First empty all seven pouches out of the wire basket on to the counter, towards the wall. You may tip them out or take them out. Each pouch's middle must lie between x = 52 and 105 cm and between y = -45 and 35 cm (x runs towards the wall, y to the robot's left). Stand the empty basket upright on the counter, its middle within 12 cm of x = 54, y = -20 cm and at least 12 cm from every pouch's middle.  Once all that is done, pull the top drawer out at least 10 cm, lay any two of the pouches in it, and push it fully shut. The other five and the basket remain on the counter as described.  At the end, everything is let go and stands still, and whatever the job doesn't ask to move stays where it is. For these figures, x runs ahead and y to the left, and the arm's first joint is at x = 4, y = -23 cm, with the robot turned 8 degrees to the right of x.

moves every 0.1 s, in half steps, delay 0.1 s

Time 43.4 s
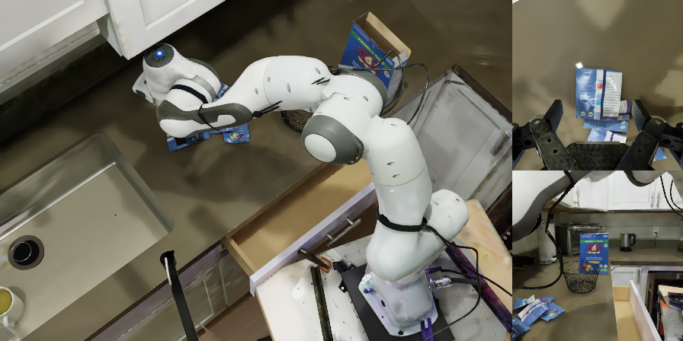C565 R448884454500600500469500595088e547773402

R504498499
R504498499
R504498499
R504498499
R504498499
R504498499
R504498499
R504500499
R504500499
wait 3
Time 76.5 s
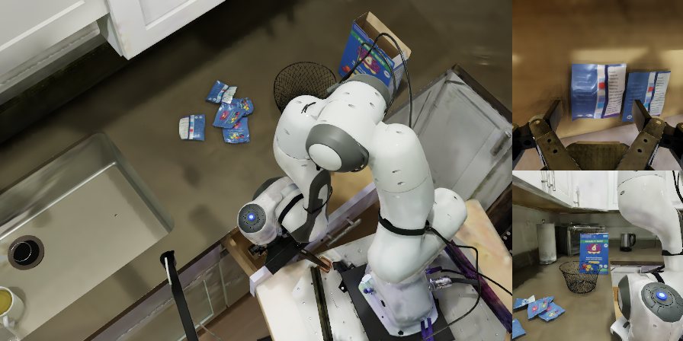C565 R517936392519597516575475561088e548768396

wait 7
R502452498500500498500
R505404497503500494500
R505360493506498491493
R515328497513496486493
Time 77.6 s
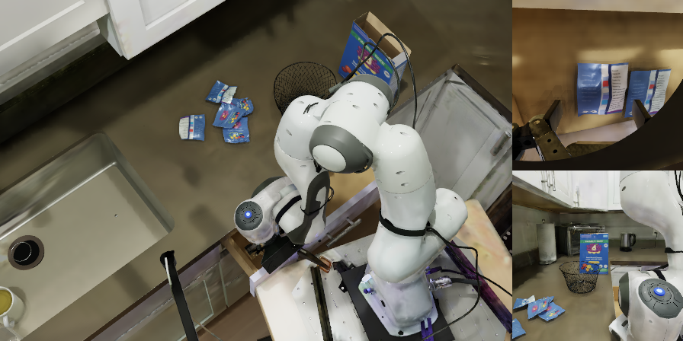C565 R514930390520597513577476559086e552764391

R522322488522494478474
R526326478527494472479
R532352447527494474460
R537376419525494476467
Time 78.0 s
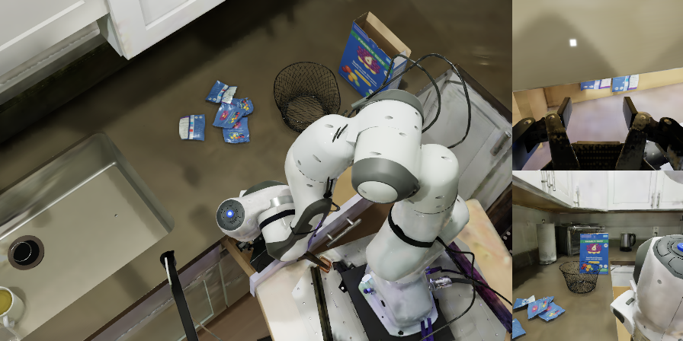C565 R511906386528594522574465557058e565752371

R540408410520496481460
R542430412517496485461
R541444418514498488470
R536462443510502490480
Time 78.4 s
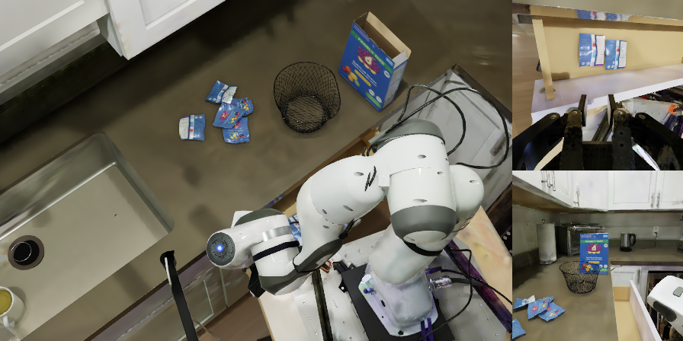C565 R513895373532590530571456556024e573748356

R536484443510504492481
R537504440511504494490
R533536449509504495492
R531556461509504495500
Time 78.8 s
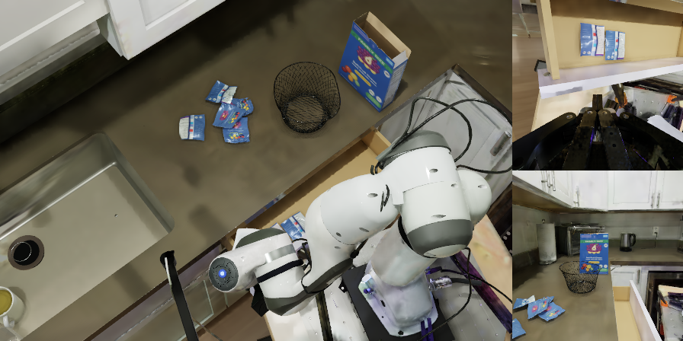C565 R515893364531588536571454553000e575748352

R528564479507504495500
R523568486501504494500
R514562488497504495500
R508554491497504495500
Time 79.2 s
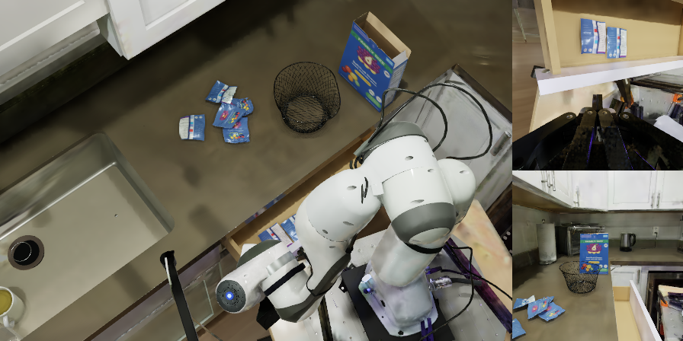C565 R517900361530586541571451550000e568749357

R503544494496504497500
R501536494
R501530494
R501526494
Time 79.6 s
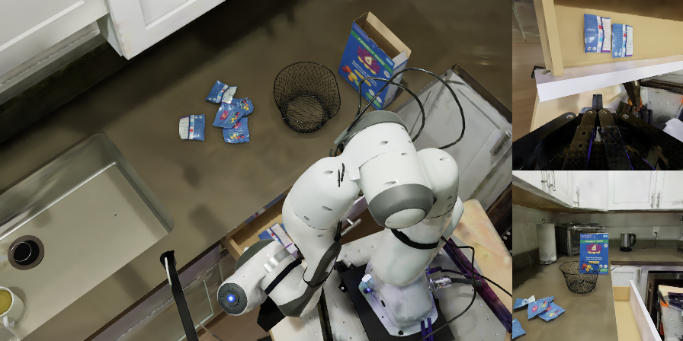C565 R517906361530586541572451550000e560752365

R501524496498502498500
R503524494
R503518494
R503512492
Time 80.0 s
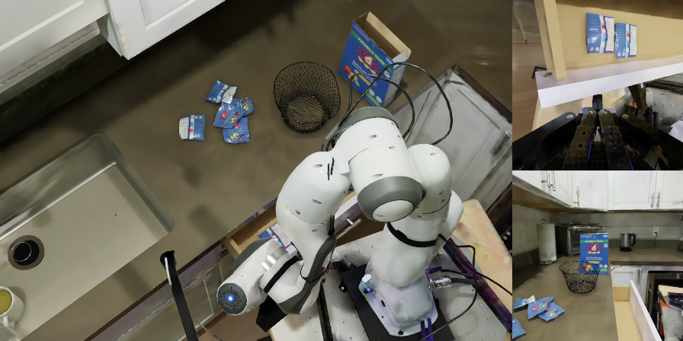C565 R517909362530586541572452549000e557754368

R503506494
R503504494
R503502496
R505502497
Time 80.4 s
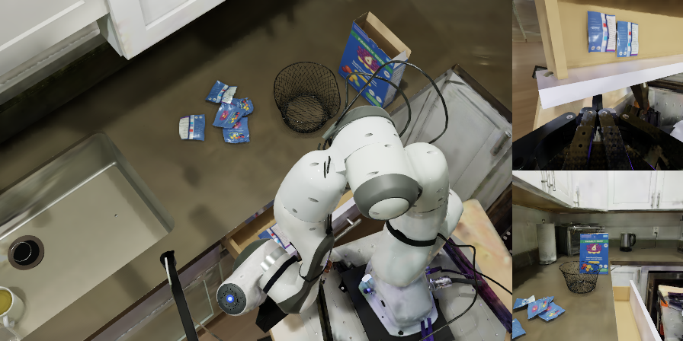C565 R517910361530586540572452549000e556755369

R505502497
R504502499
hold
hold
hold
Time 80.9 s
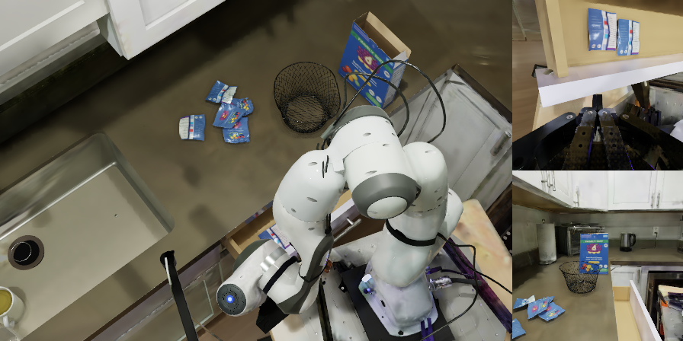C565 R517910361531587539572452550000e555755369

hold
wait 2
R496500513506498501500
R492500523509498504500
R487504530511498508500
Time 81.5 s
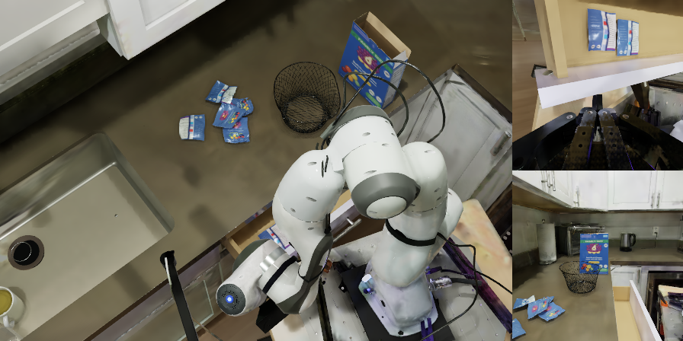C565 R517910362531586541572451549000e555755369

R486506534510500510500
R479510547512500514500
R473512562513498517500
R466514577515498521500
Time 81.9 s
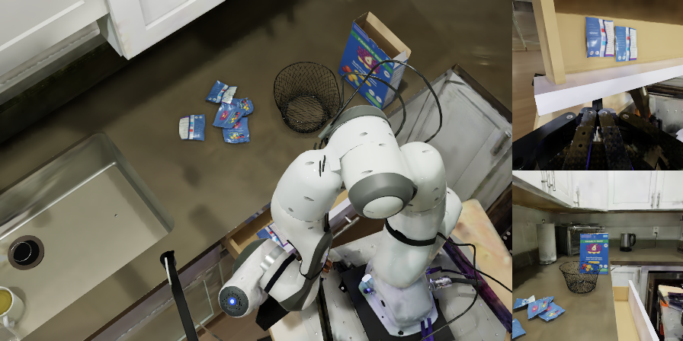C565 R515911366526585546574452547000e554756370

R463516585514498525500
R460518588514498527500
R460520586514498527500
R463520583514498527500
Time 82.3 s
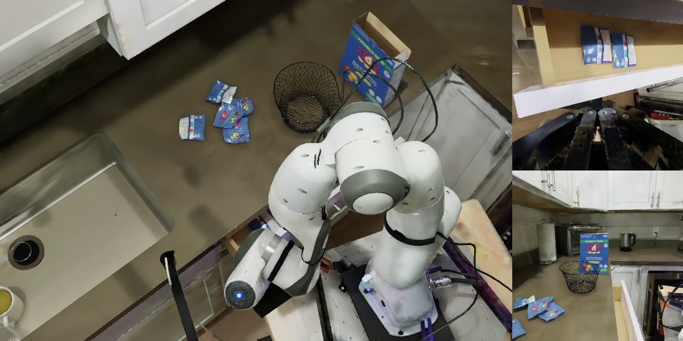C565 R510914379516583554579456544000e552757373

R462520579514496527500
R459518572510496524500
R458516564507498519500
R465512549504498513500
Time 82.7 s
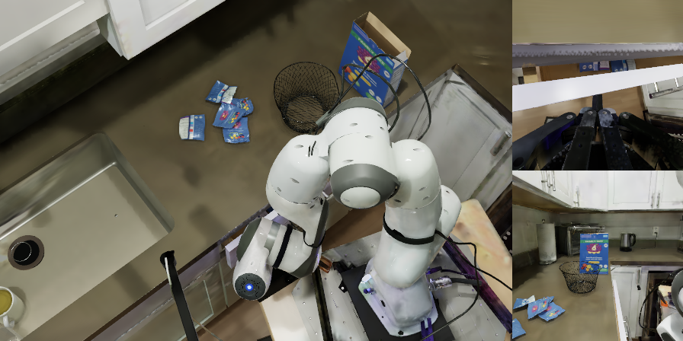C565 R505916391505579561583462542000e550759376

R464508540501498508500
R468506533
R473504524
R476504522
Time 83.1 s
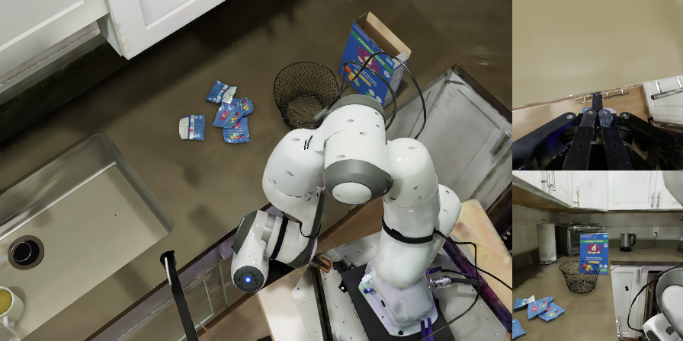C565 R501917396503578562584464541000e548760378

R478504520
R476502522
R473500526
R470500531
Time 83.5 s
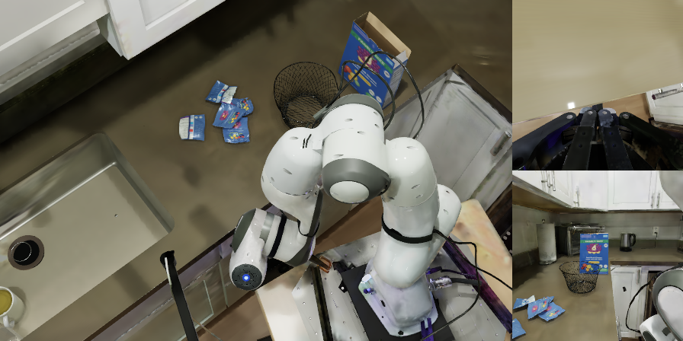C565 R501917397503578562584464541000e548761379

R468498533
R465498535
R465496538
R465496538
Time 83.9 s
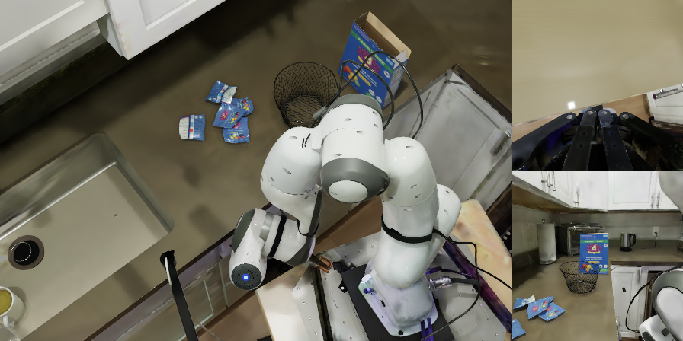C565 R501918397504579562584464541000e548761379

R465494538
R465494538
R465492538
R465492538
R465492538
R465492538
R465492538
R481488513498498502500
R500484490496498499500
R518478467494498499500
R521478463494498499500
R538450444489496494536
R555422432484496487536
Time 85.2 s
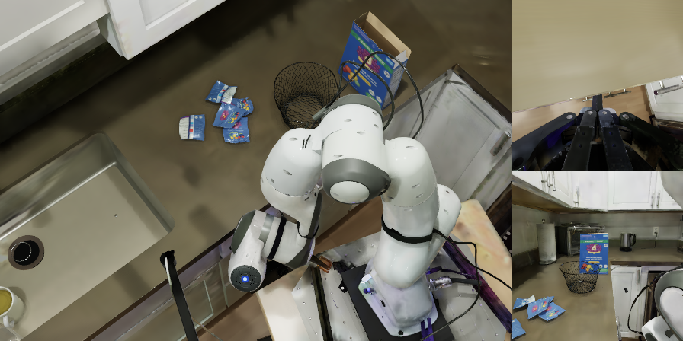C565 R501917394504580560584464541002e549760377

R559384429476496484540
R558354437475494483540
R542378469483492493540
R531416495494490501540e633458393
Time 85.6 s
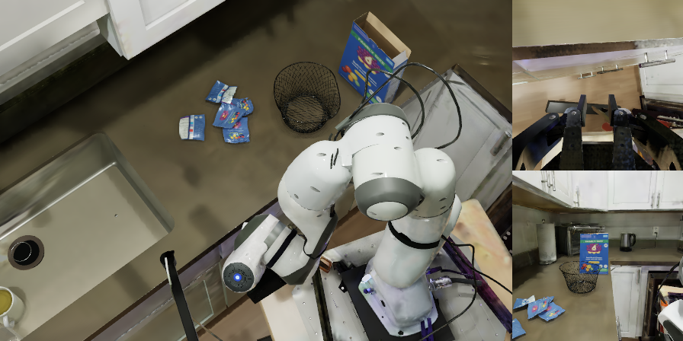C565 R507905382515585550581460544035e561752367

R527458509499492504540
R526488505498494502539
R520502500494496501530
R515504497494496501520
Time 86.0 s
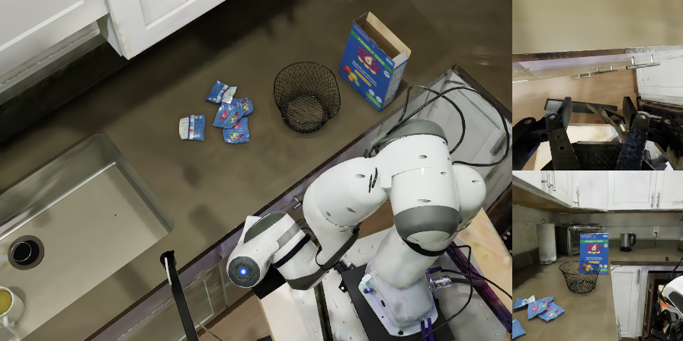C565 R509897382513585551580461545076e574748356

R513502498494496501512
R510500502
R508498503
R504496503
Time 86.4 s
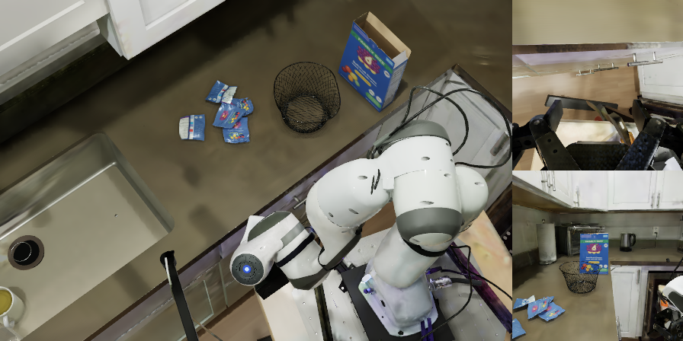C565 R510897382512587548579462548088e575748356

hold
hold
hold
hold
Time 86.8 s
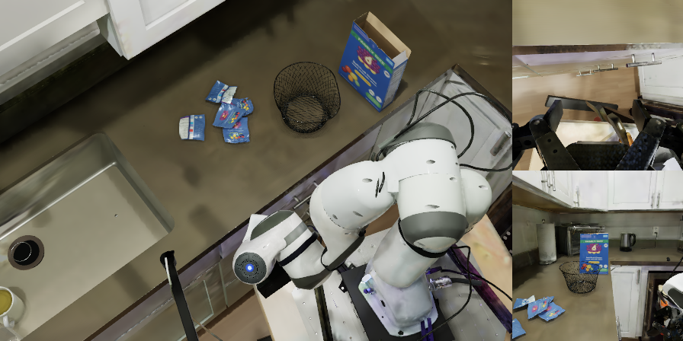C565 R510897382512587549579462548088e576748354

hold
hold
hold
hold
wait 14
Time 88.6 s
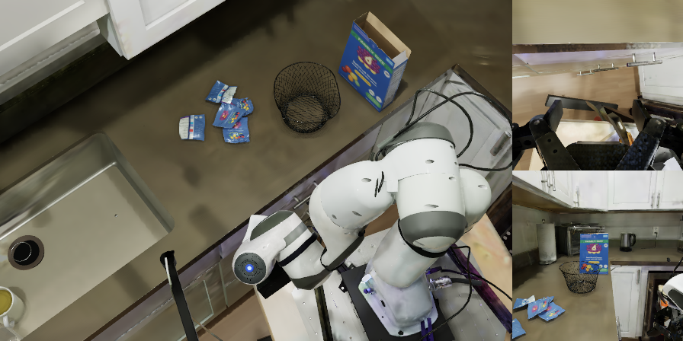C565 R510897382512587548579462548088e576748355

hold
hold
